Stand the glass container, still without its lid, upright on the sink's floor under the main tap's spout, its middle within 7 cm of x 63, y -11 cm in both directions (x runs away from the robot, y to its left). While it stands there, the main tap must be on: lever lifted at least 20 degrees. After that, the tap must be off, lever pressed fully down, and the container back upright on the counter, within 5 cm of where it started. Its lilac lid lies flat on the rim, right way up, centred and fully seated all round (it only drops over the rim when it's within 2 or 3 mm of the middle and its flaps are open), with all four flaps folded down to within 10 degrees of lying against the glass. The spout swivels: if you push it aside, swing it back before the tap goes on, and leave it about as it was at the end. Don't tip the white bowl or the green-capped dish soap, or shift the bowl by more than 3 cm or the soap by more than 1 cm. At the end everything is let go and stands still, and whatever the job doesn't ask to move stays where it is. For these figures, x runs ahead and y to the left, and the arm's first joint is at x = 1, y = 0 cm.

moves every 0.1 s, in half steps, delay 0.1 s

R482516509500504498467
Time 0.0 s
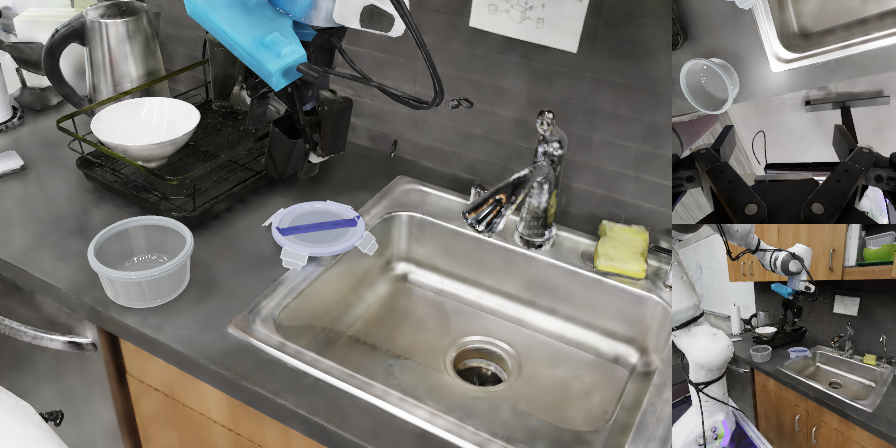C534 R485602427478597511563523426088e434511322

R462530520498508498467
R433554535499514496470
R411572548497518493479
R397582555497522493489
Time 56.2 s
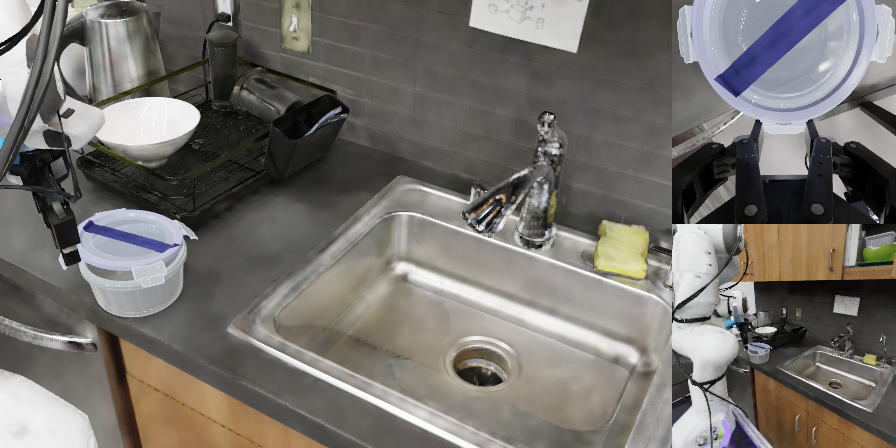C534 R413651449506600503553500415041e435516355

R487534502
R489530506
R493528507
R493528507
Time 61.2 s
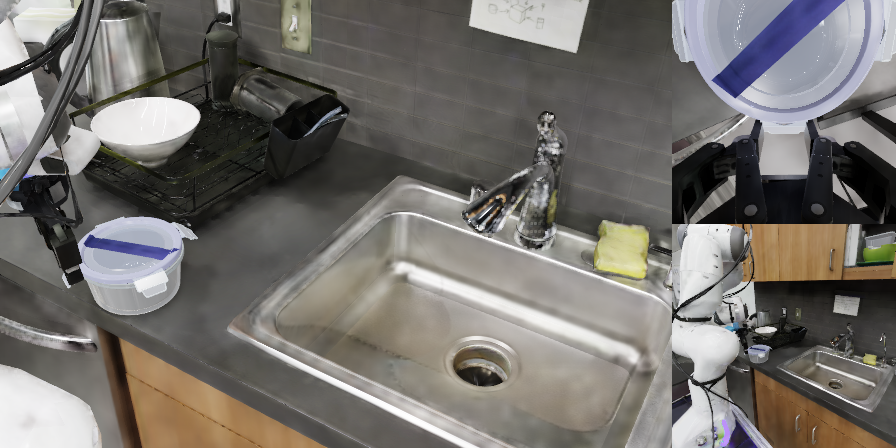C534 R412660450508600505555499416041e437519362

R498496498
R498496498
R498496498
R498496498
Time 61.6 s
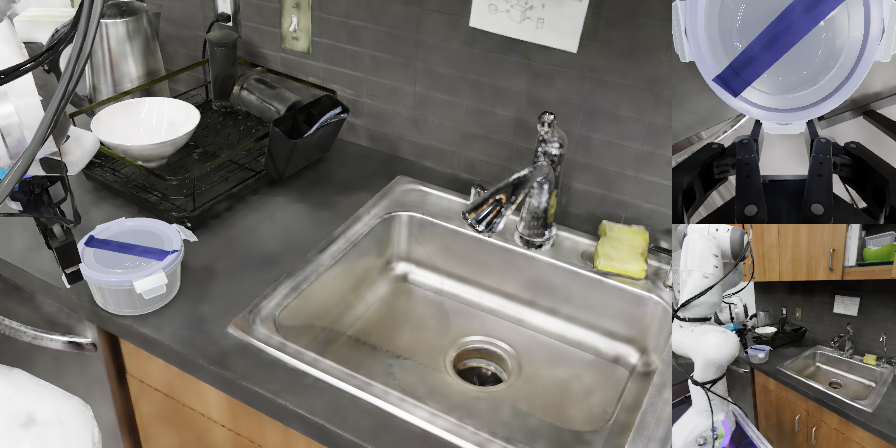C534 R412660450508600505554500416041e437519362

R498496498
R500498498
R500498498
R502498498
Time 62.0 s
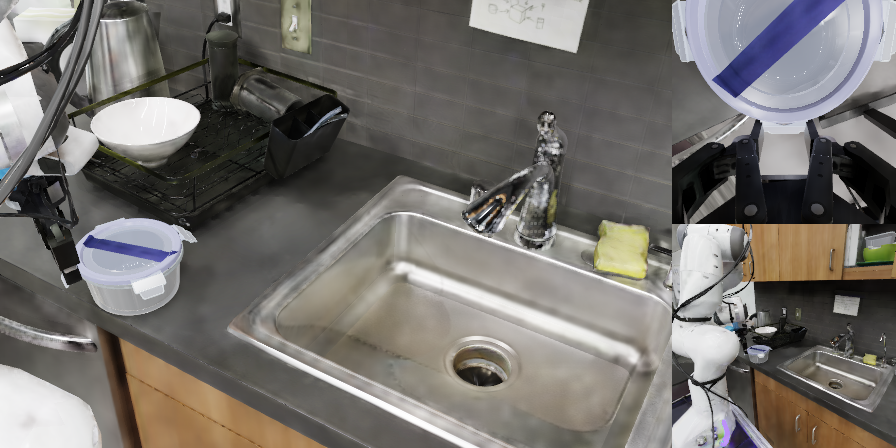C534 R411659450508600505553500415041e436519362

R502498498
R502498498
R502498498
R503498496
R502498498
R502498498
R502498498
R502498498
R502498498
R502498498
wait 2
R506498501
R508498503
R508500503
R508500503
R506500503500500500521
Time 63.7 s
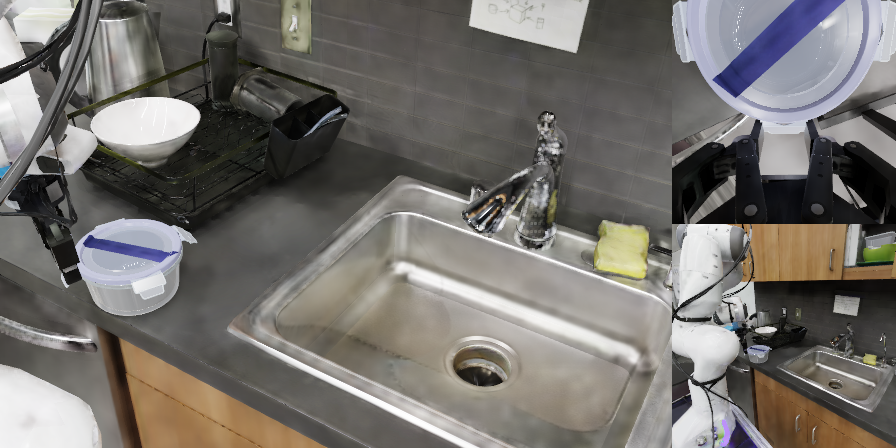C534 R411659450508600504553499415041e436519361

R506500503500500500521
R506500503500500500521
R506498503502500500515
R502470498502500500506
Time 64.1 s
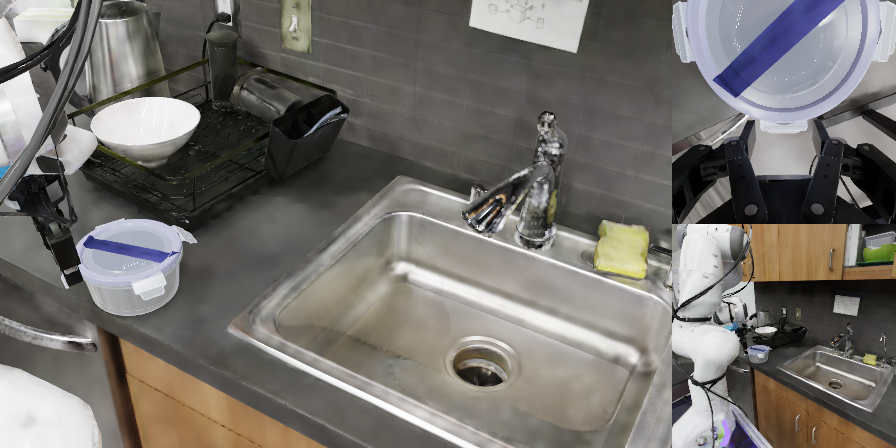C534 R411659450509600504553499415059e436519361

R497442493
R524442488507500509500
R549450484513498518500
R562470480515496521500
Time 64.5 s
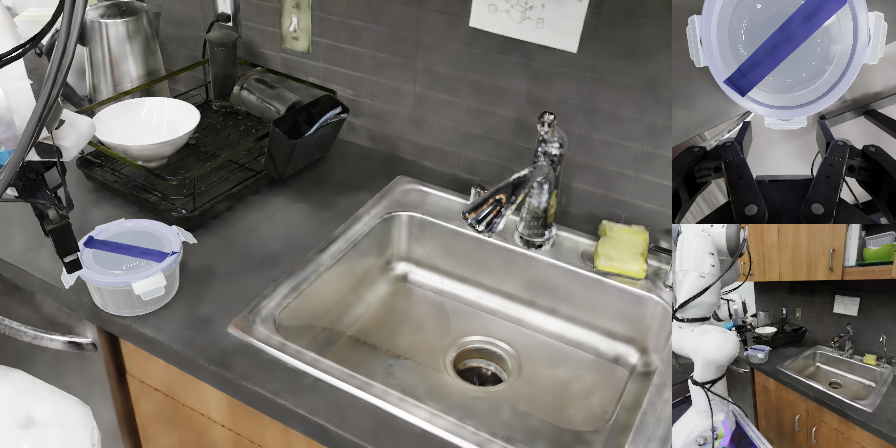C534 R413653450507600506552501415062e435517357

R580488481521496522500
R586498484522496524500
R577502487521496522500
R585502490523496520500
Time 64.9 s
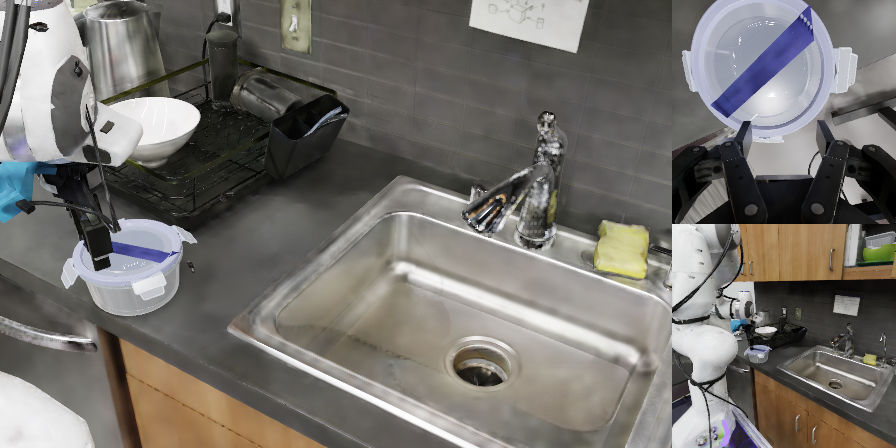C534 R423651448496599513551513415062e435514349

R584502494525496521500
R574502496524496516500
R557518500519496509500
R536530502512498502500
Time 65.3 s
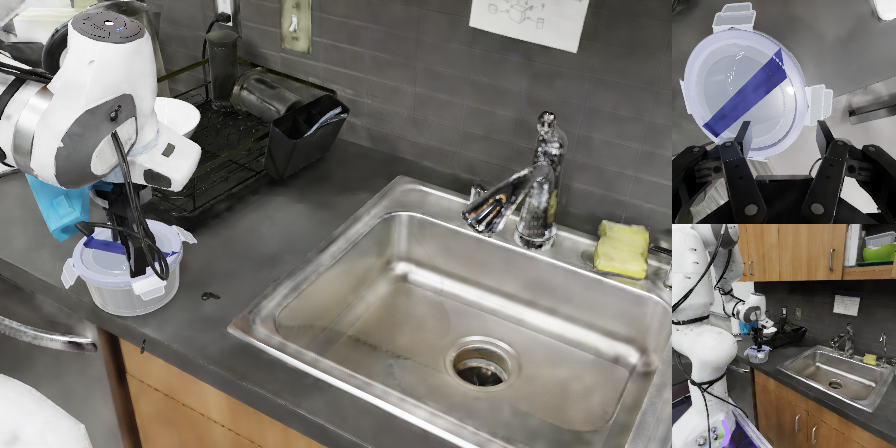C534 R434651447484596522550527417062e436514346

R520534503508498499500
R509536506
R507536507
R505536509
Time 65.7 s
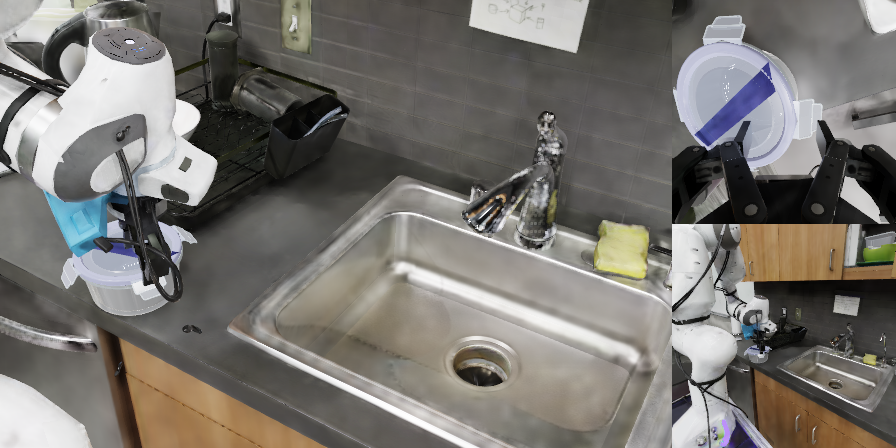C534 R437654447483596524550529419062e437514348

R504534511
R502528511
R502526511
R502526513
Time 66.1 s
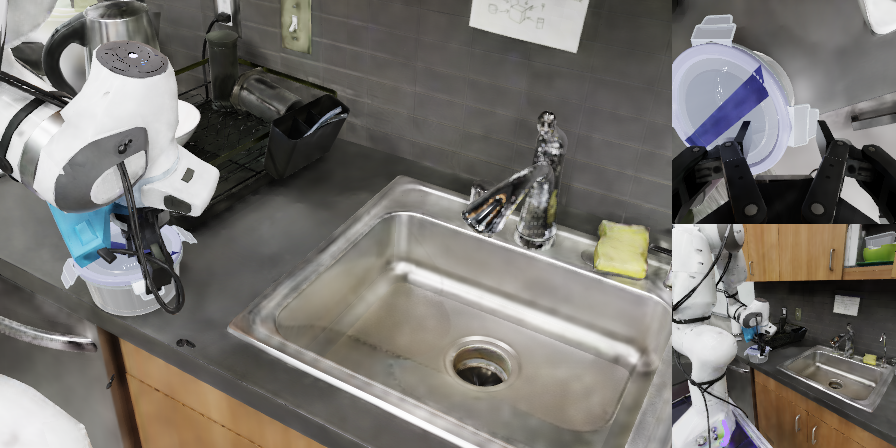C534 R437657446483596524550529419062e438515351

R502522513
R500518514504500499492
R500512514504500501492
R500508514504500501486
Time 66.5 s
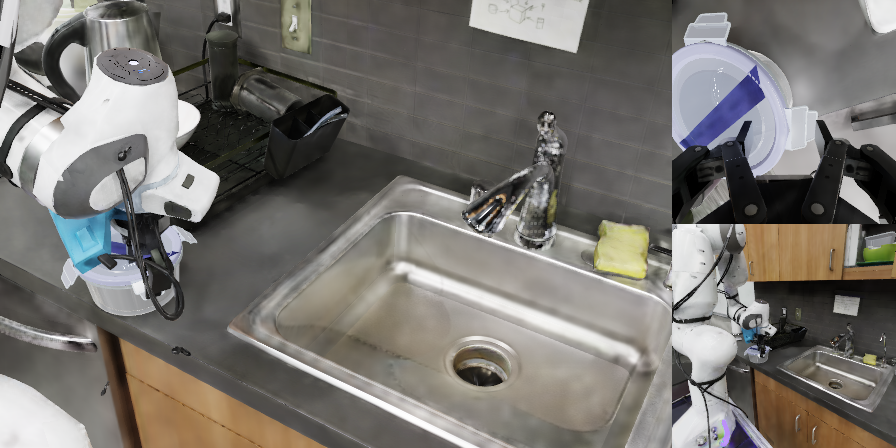C534 R437659446483596524550529419057e439516352

R499506516504500499492
R500506514504500499485
R498504514504500499492
R498504514504500499486
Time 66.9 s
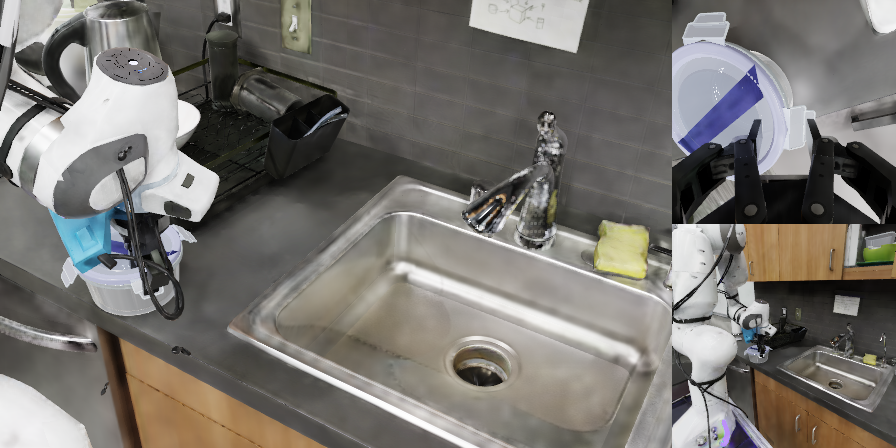C534 R437659446483596524550529419040e439516352

R498504514504500501492
R498504512504500501493
R499506508
R499508508
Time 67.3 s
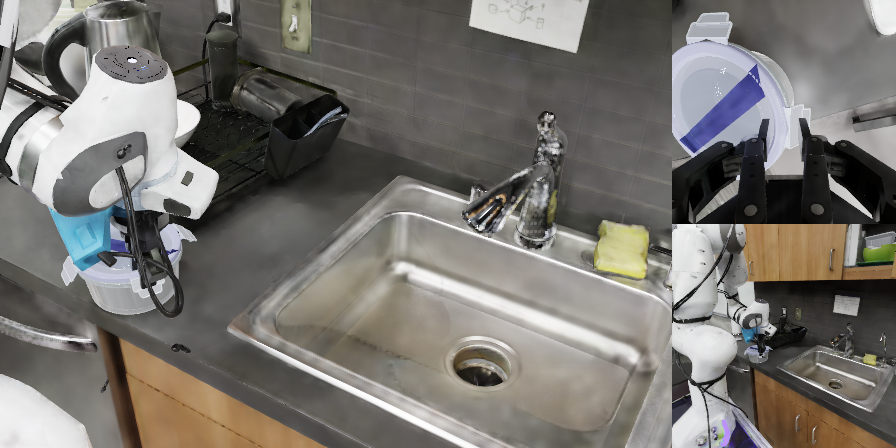C534 R437658447484596525551530419029e438516352

R499508508
R499508508
R501506508
R499506508
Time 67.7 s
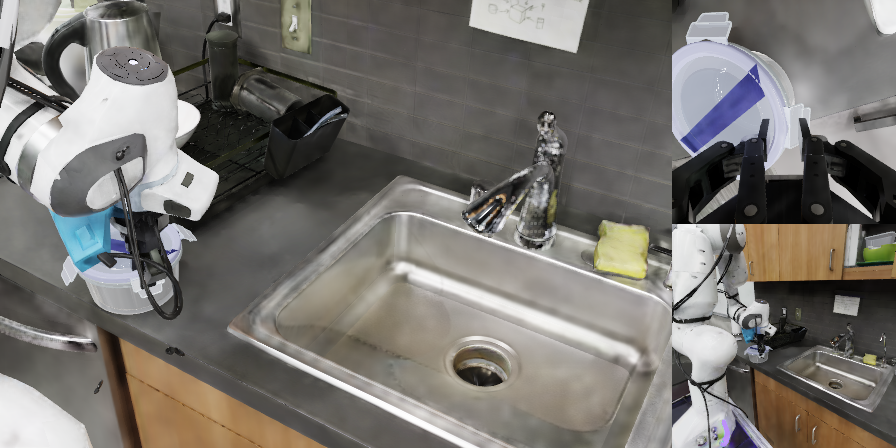C534 R437658447483595525550530419029e438516352

R499506506
R499506504
R500506500
R500506498
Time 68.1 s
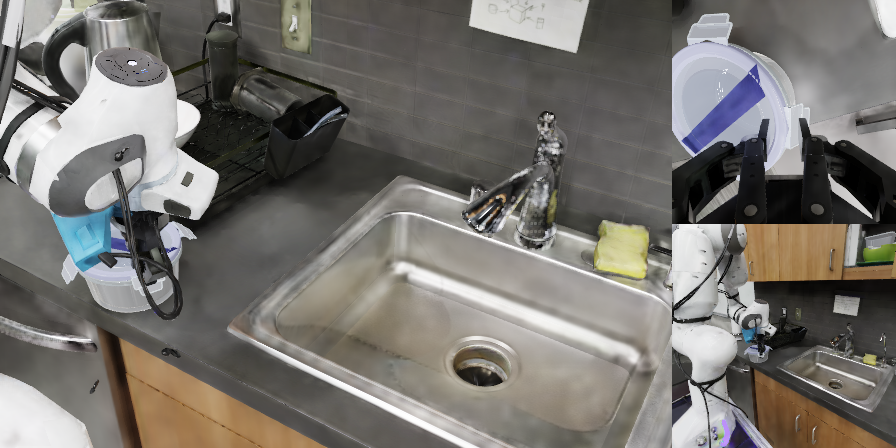C534 R437658449483595526550531419029e439516353

R501506496
R501476492498500500532
R504446490498500500532
R490444509489500494530
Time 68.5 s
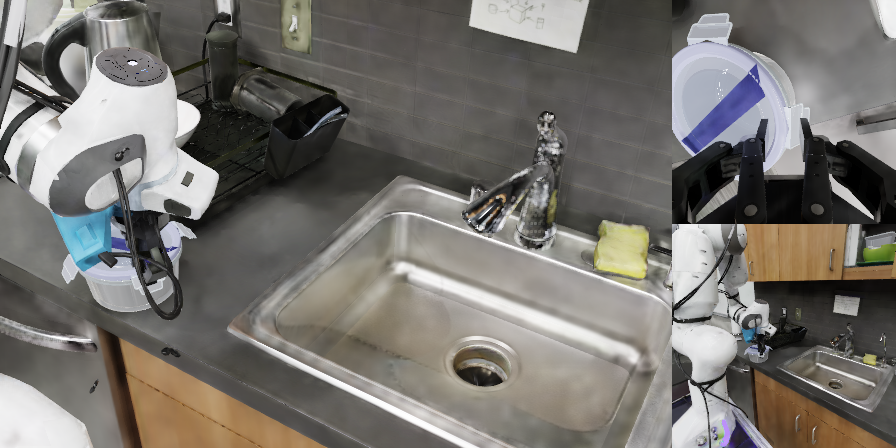C534 R437658449483595526551531420036e439516353

R487444516482500489521
R473450540467502480512
R466466559458506473500
R462476579451508467500
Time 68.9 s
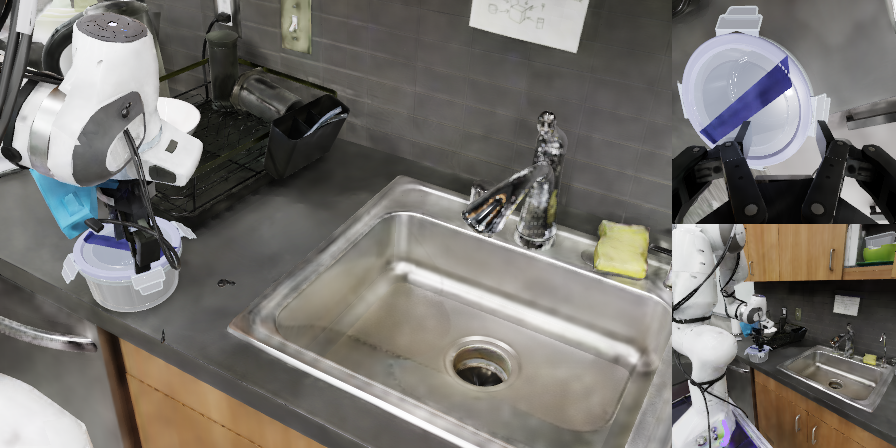C534 R432653453487598517555521419062e438516353

R459488596447508465500
R461498607446508462500
R471506611448510461500
R477512612448510459500
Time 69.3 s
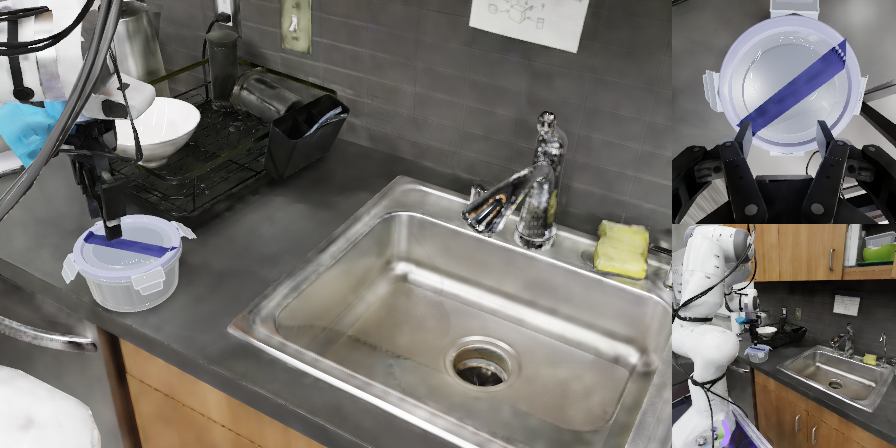C534 R421650463501600492557493418062e439523367

R500530585463510467500
R518542562480510476500
R536536539491510480500
R548518518495508483500
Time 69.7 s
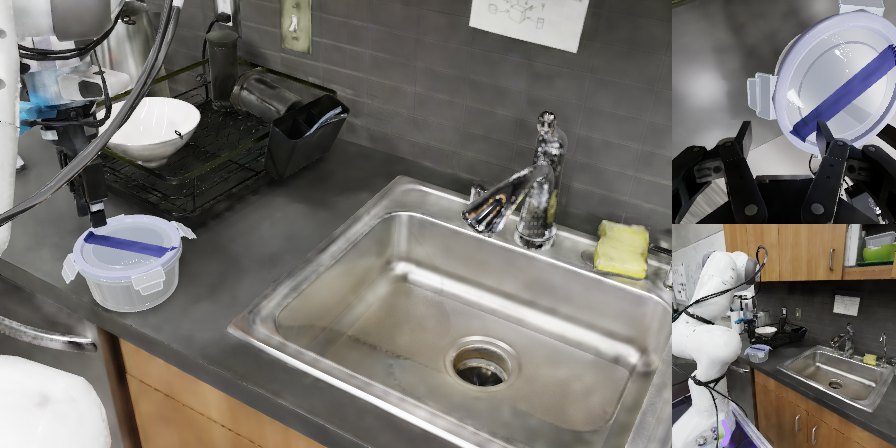C534 R414657474510596475555474421062e437538386

R547498508499508484500
R542490503501506484500
R542496501501506484500
R543502499501506484500
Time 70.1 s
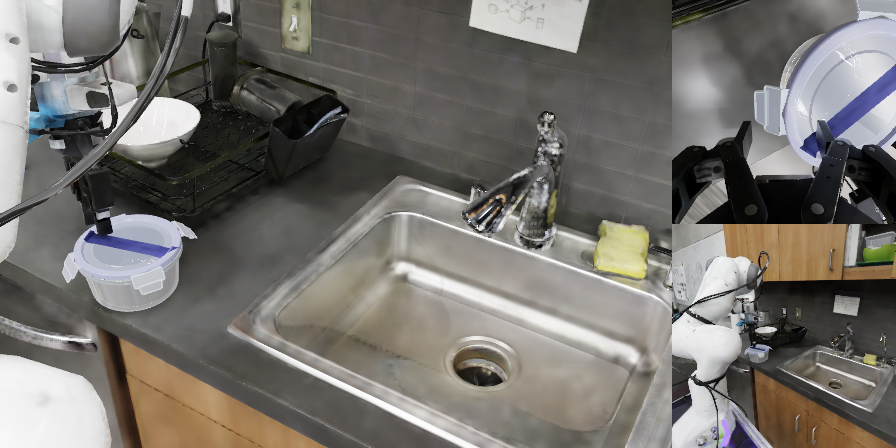C534 R414660475510596473555472421062e437541390

R543502497501506484492
R543500495501506484492
R544500493501506484486
R542502493501504484491
R542502491503504484485
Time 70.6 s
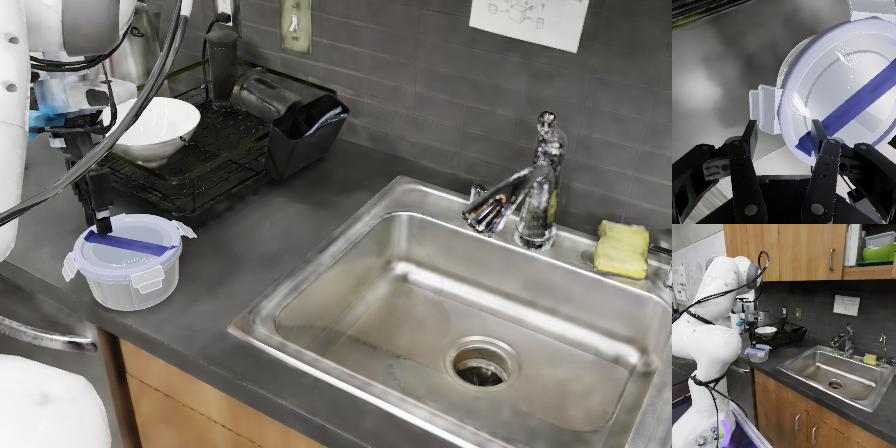C534 R415659475511596473554471421049e437541389

R540506491502504486492
R540504489502504486486
R541506487502506486492
R541508487502506486493
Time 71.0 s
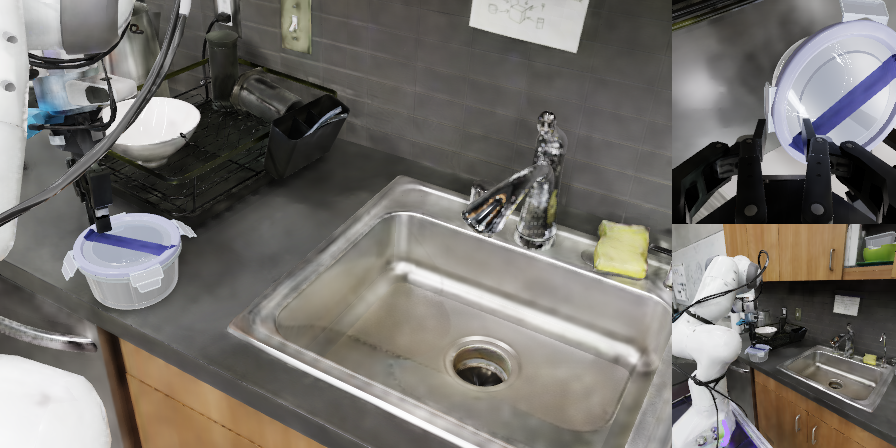C534 R415658475511596473554471421033e437541389

R545510483500506486500
R545508483500506486500
R545508483500506486500
R545508483500506486500
R545508483500506486500
R545508483500506486500
R545508483500506486500
R545508483500506486500
R545508483500506486500
R545480487500506486532
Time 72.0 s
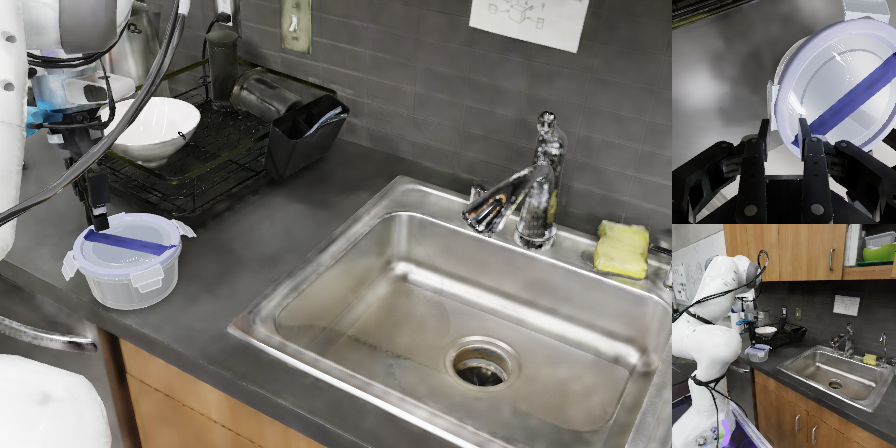C534 R415658475511596473555472421029e436541389

R542452491500506486532
R550446492505488495530
R556438491508468503521
R567442489510450514512
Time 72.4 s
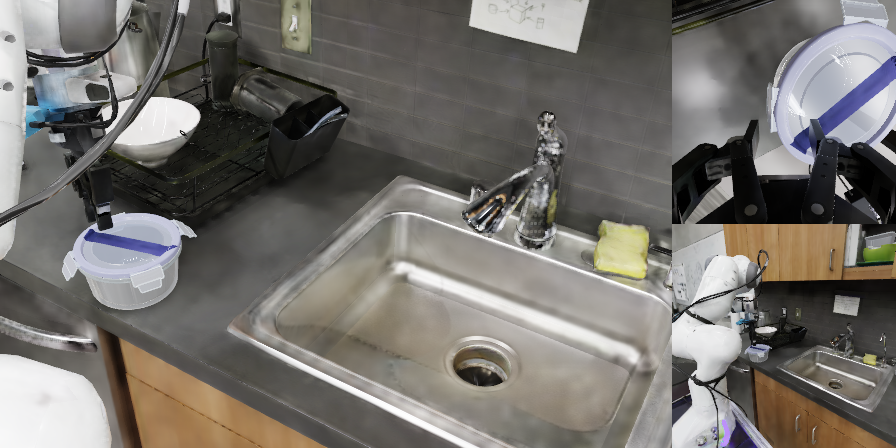C534 R415657476511596474557472423054e437540388

R576450483511440520500
R578460473512436524500
R576468468512434526500
R573470466512434526500
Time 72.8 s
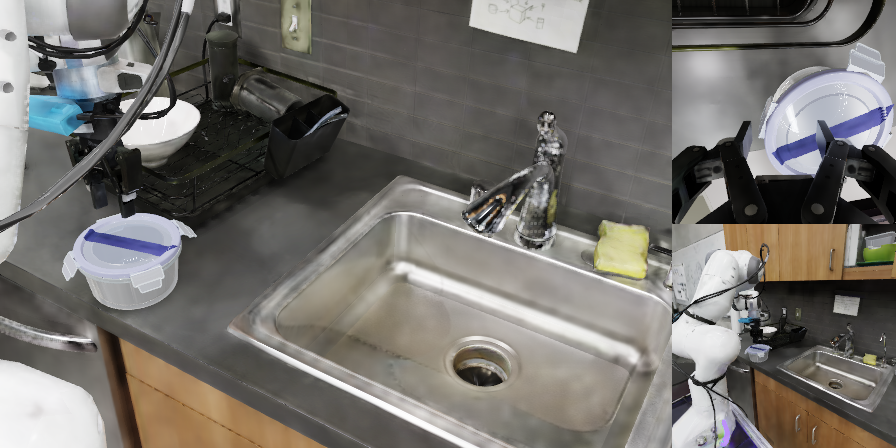C534 R422654478505598482581485444062e441536384

R569472465512434526500
R567472467512432526500
R565472466512432524500
R564472468512432524500
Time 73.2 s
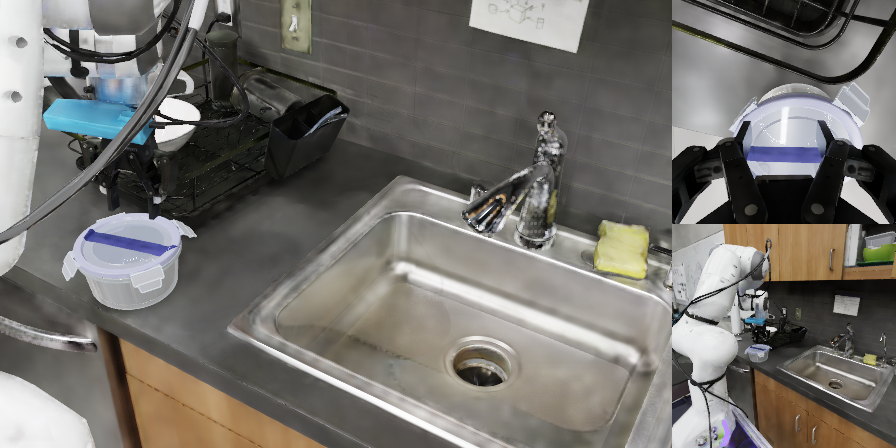C534 R429654477493599487597504475062e448533380

R562472468512432524500
R562474470512432526500
R562474472512430526500
R557482473512432526500
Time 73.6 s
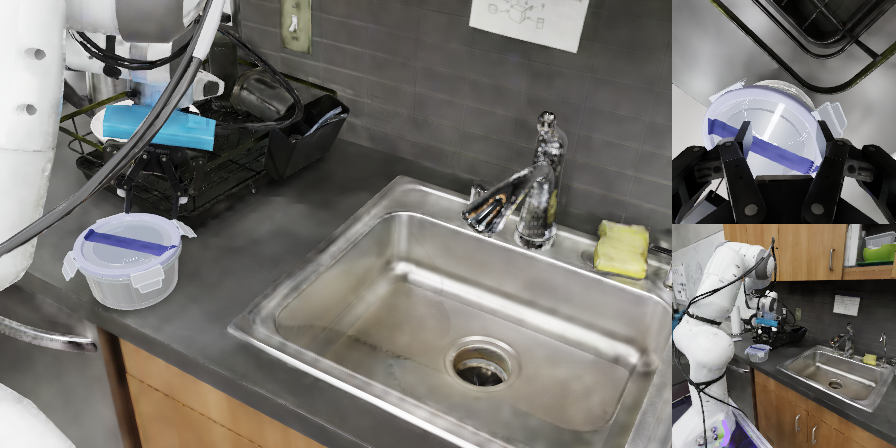C534 R435653475481598489597520511062e455532377

R551490472508434526500
R535508474503454517500
R524522480501474508500
R515520484498488502500
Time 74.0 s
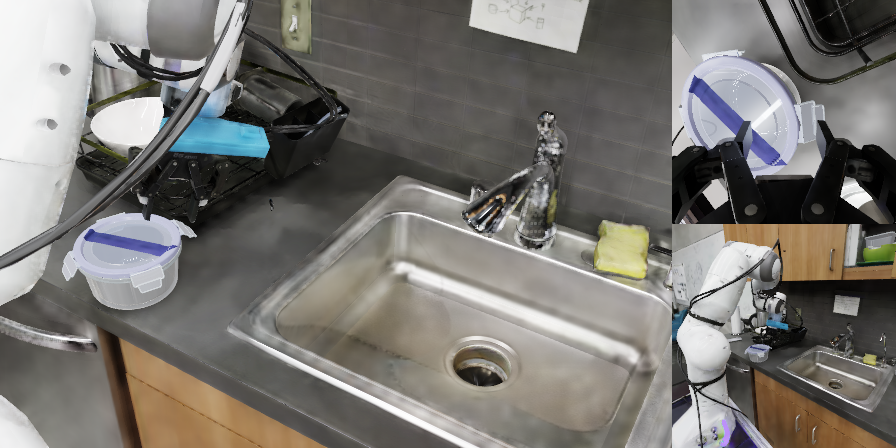C534 R441655473472595488586530540062e461533376

R510514490
R515506494
R519504497
R519506495501500494500
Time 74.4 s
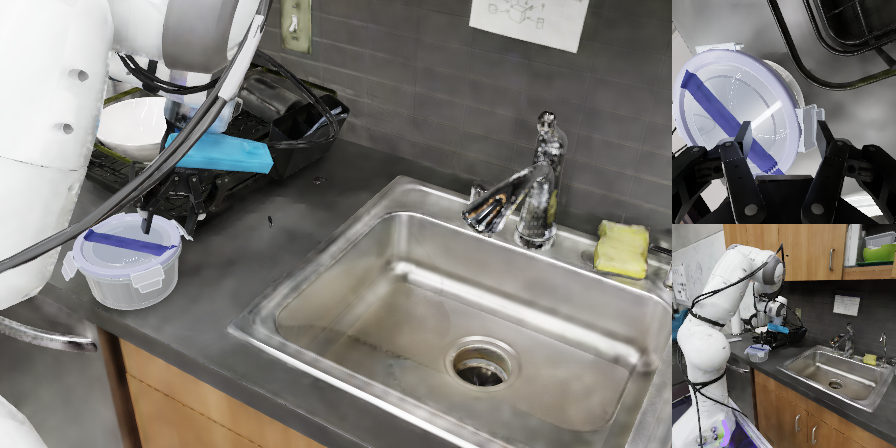C534 R440659472470594486584534543062e463536378

R519508495501500494500
R519502493499500492492
R520496489499500492492
R520490489499500492485
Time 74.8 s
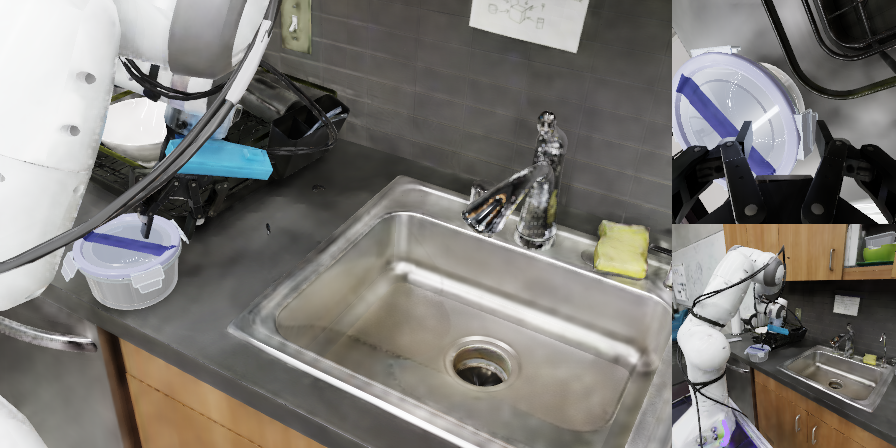C534 R439660472469594486583534543057e463537378

R523494484499500492492
R523494482500500490485
R524496480500500490487
R522494477500500490480
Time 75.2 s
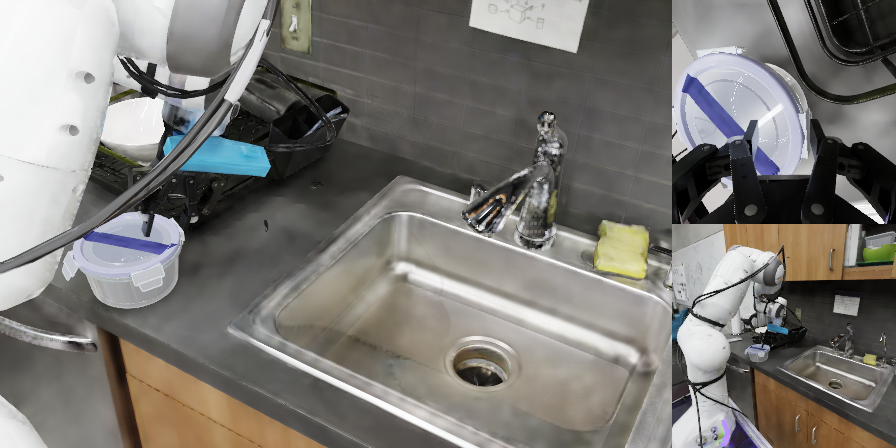C534 R438660473469594486583534544050e463537378

R521492475500500490480
R521492475500500490480
R522494475499500492490
R522494475497502491490
R522494475497502491490
R522494475497502491490
R522494475497502491490
R522494475497502491490
R522494475497502491490
R522494475497502491490
R522494475497502491490
R524466476497502491514
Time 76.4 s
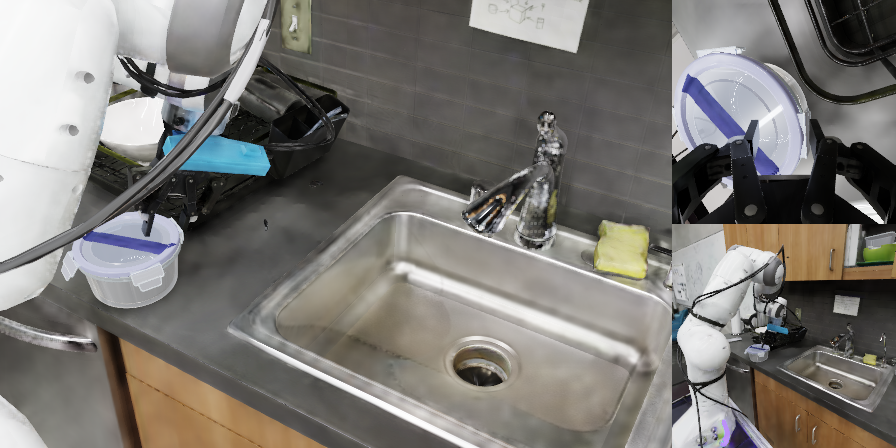C534 R438660473469594486583534544049e463536378

R528438476497502491513
R500434464509498473513
R473434447517496458506
R445446430524494441500
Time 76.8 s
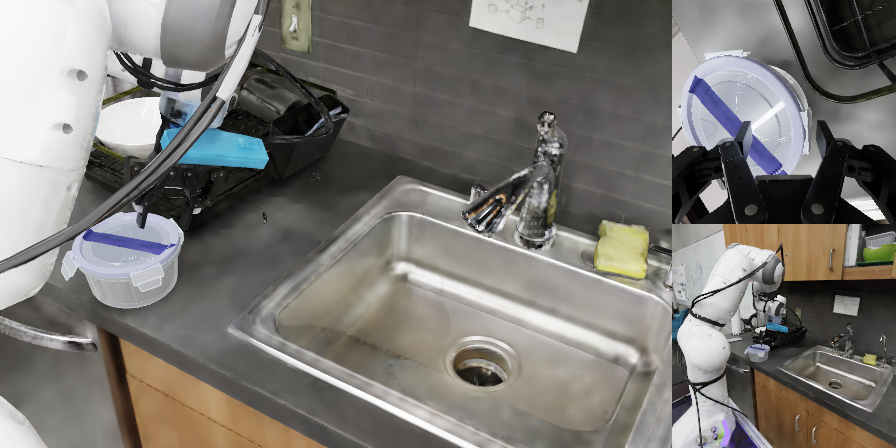C534 R437656473470595489583532545062e461534376

R432460413528496430500
R429468407531496426500
R435470408535498427500
R457478420534500433500
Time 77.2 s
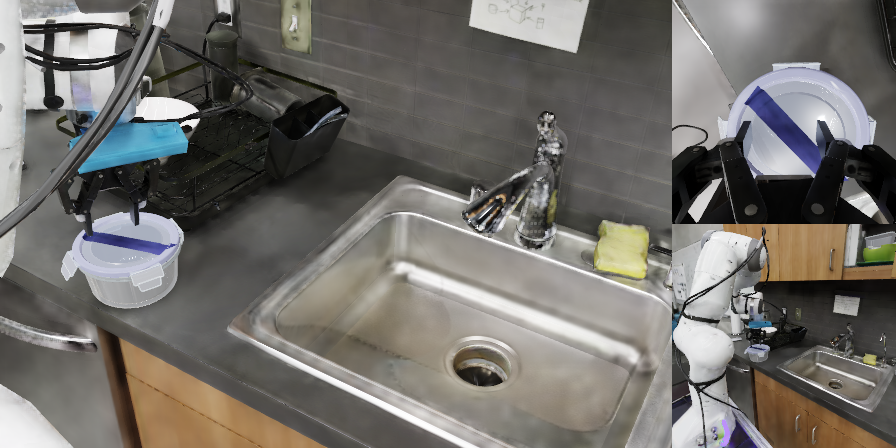C534 R420654466496600500585503553062e447525369

R473484434535502439500
R503500458526504458500
R526514480519506473500
R543512495513506484500
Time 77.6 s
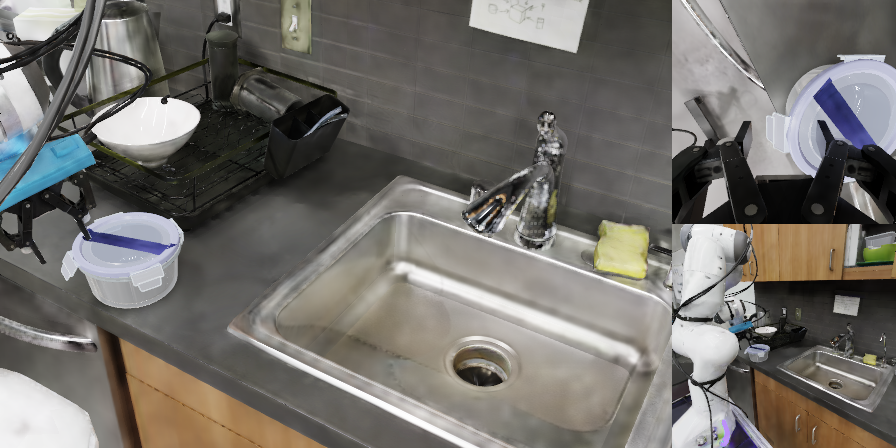C534 R409656457520597512581477554062e437521364

R548510506510506490500
R541508507510506491500
R534506506510506491500
R528504505510504491500
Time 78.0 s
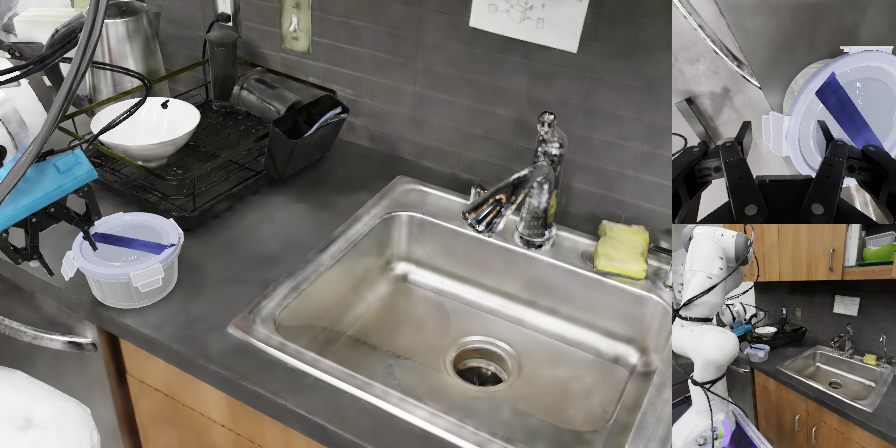C534 R411660456522597513581474553062e437522366

R526504504508504491500
R526502502507504493492
R528500503505504493492
R528500501505504495486
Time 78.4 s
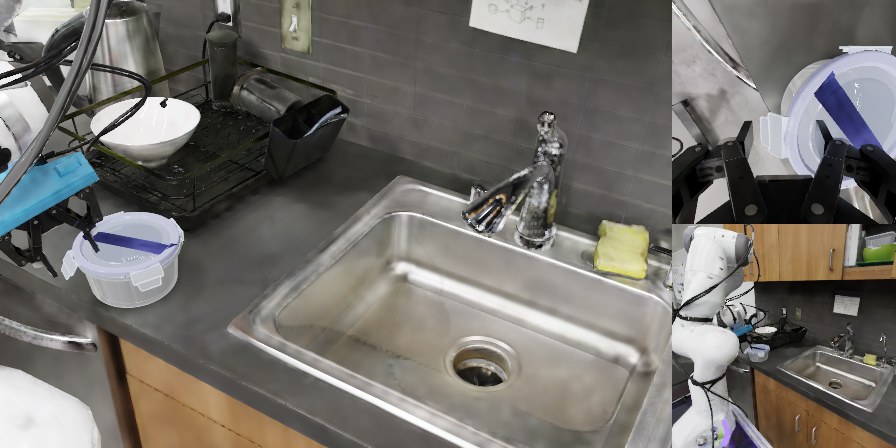C534 R412660457524596515580472553057e437522367

R525504496505504495492
R525502494503504494486
R524506490503504494492
R524506490503504494485
